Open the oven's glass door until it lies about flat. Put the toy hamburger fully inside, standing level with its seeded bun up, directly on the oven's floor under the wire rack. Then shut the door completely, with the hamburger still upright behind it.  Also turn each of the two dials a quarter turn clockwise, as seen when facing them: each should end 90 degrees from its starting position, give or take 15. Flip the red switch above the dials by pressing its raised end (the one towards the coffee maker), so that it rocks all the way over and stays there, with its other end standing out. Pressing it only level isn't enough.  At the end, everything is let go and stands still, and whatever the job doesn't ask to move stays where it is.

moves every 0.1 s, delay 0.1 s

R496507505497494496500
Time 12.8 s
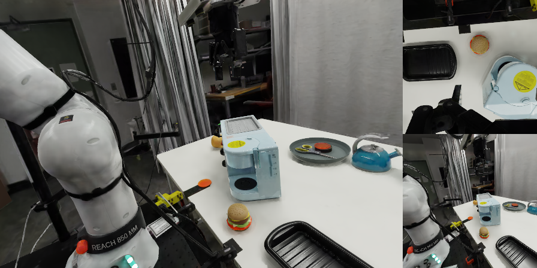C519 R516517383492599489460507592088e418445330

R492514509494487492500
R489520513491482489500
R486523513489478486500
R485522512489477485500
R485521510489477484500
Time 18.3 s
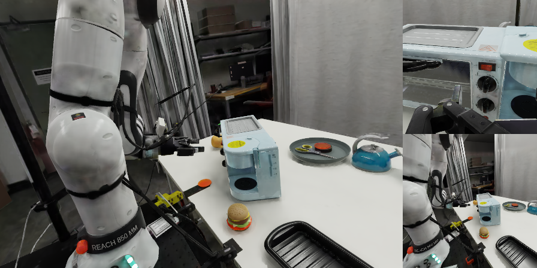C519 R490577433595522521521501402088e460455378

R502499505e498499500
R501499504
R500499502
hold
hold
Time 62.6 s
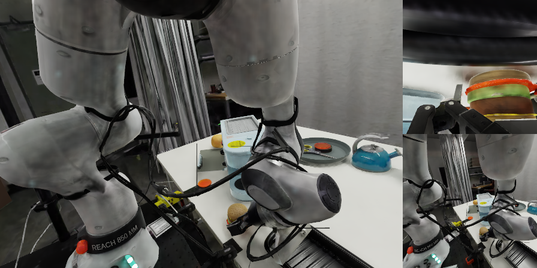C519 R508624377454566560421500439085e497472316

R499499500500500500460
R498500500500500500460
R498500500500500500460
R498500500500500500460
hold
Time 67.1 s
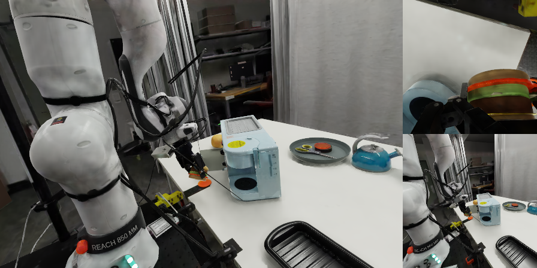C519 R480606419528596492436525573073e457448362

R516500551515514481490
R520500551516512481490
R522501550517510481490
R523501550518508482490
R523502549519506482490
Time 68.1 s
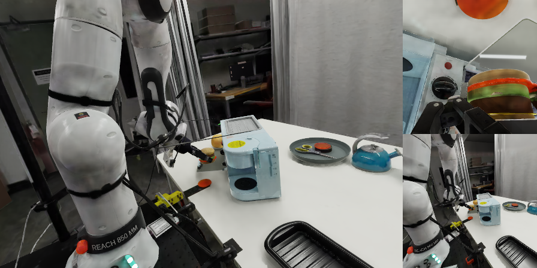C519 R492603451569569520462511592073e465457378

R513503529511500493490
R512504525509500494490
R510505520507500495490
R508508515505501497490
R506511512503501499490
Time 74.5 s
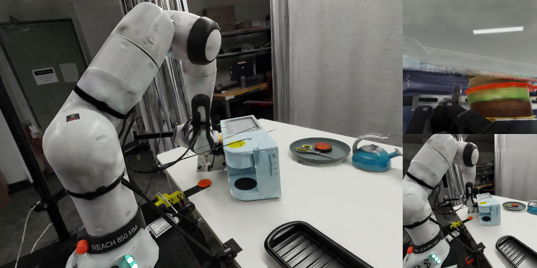C519 R527617473576558529464500593089e490482386

R501497500
R501497500
R501497500
R501498500
R500498500
R494494498
R489490496
R480486492
R475483488
R475483484
R478483482
R483484482500503498500
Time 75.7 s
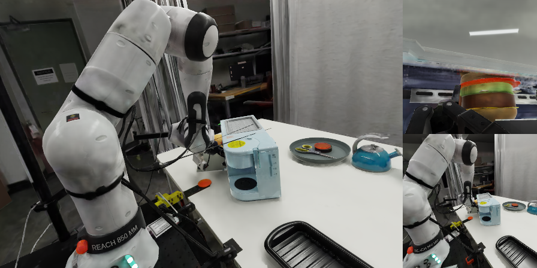C519 R521614473574559531462500592089e489480385

R486485483501504498500e493486493
R489487485501504498500e495489493
R490488485501504498500
R492490485500504498500
R493490485500504498500
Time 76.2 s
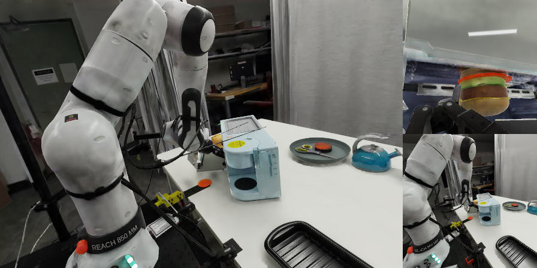C519 R516612471574560531462500592089e487476384

R493490486500504498500
R495490487500504497500
R497491488500504497500
R499492489501504497500e498495496
R500493490501504498500e499496497
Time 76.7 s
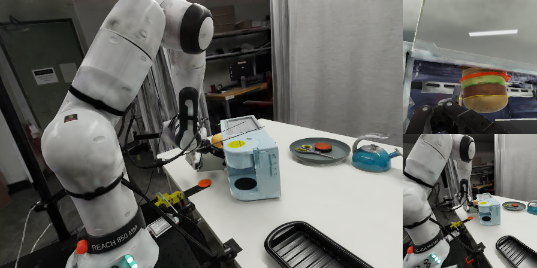C519 R514611470574559531462500592089e487475383

R500494490501503498500
R500495490500503498500
R500496492500503498500
R499496495
R499496498
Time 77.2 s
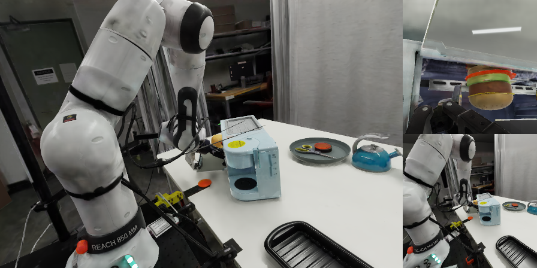C519 R514610468576558529464500593089e487475383

R500498500
hold
hold
hold
hold
R486501496499500503484
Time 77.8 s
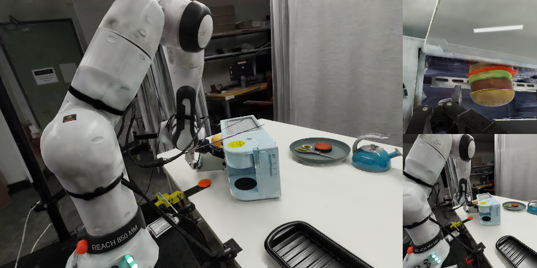C519 R514609467577558528465500594089e486474383

R471500491498501506484
R468499491498500506487
R461497489498500508481
R459496488498500508485
R464496489498500508488
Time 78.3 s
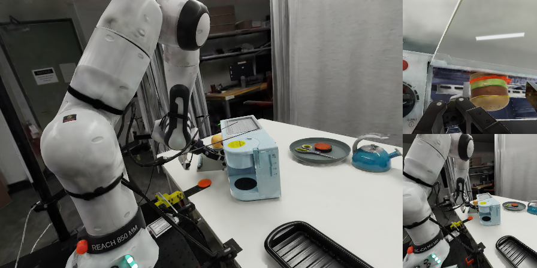C519 R504609464574563525467501594065e484472382

R462496489498500509481
R460497488498500510484
R465497490498500509487
R462497489498499509480
R460496488498499510484e494489491
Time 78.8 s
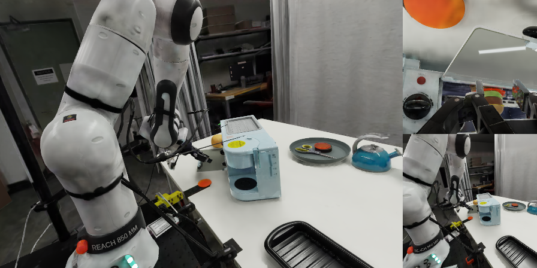C519 R490608460569570522469501595041e480468381

R465497490498499509484e496491491
R463496490498500510475
R461497489498500510484
R466497492498500509485
R468501493499499509485
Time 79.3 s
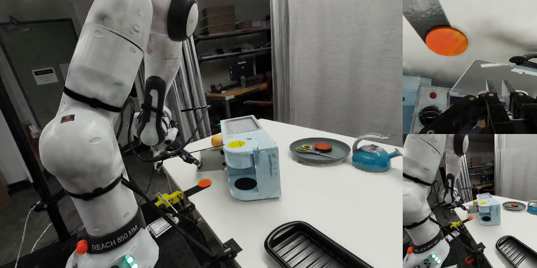C519 R476608454562576518470501595012e478466380

R470506494499499508491
R479517497499499507494
R487526500500500506500
R491534504500500505500
R494541507501499504500
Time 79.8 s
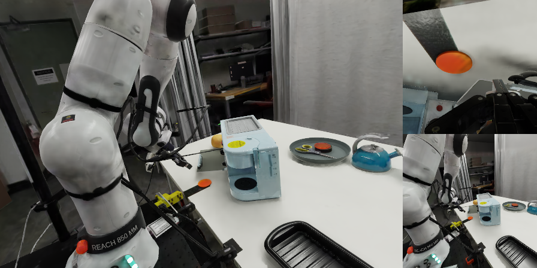C519 R468611450558580516471502596000e478466381

R500538511501499503500
R505532512502499503500
R511524513
R515518512
R516510512
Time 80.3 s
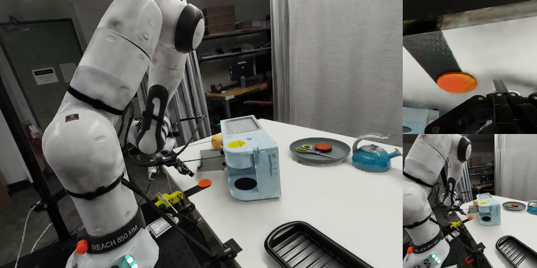C519 R469619449557581516471502596000e481472385

R515505511502498501500e516511495
R512495511502498500500e512503492
R510486510502498499500
R510475510503497496500
R513466508503497494500
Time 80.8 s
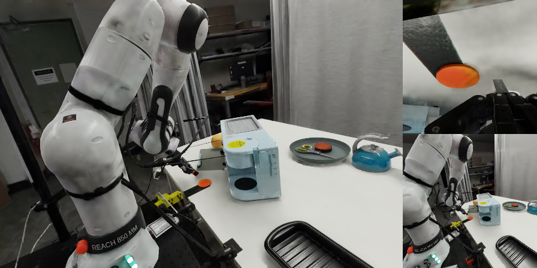C519 R474619450558580516472501596000e483472383

R518460505503497493500
R522457503502497492500
R523459500501498492500
R523462500501498493500
R521467500501498494500
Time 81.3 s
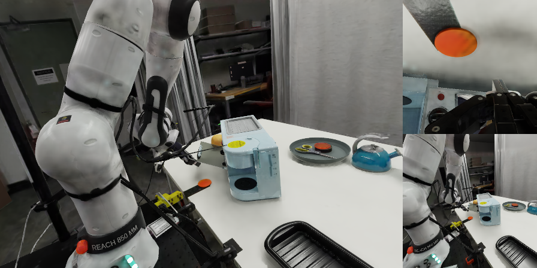C519 R480607451564575519472499596000e479465378

R519471500501497495500
R517475500500497496500
R515478501500497497500
R515480502500497497500
R515480503501497497500
